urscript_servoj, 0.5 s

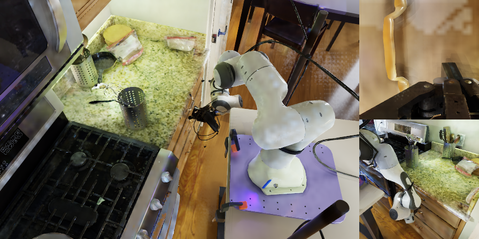R joints -63 87 -4 -81 111 131 -68, 486 339 -235, 6 77 -63, 15 62 77, 0. Camera -521 274 1079, 60 8 -80, 13 -99 0
servoj([-1.0970, 1.5171, -0.0680, -1.4201, 1.9410, 2.2802, -1.1836])
rq_move(255)

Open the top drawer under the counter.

servoj([-1.1578, 1.4607, -0.0825, -1.5297, 1.9500, 2.2214, -1.2916])
rq_move(254)
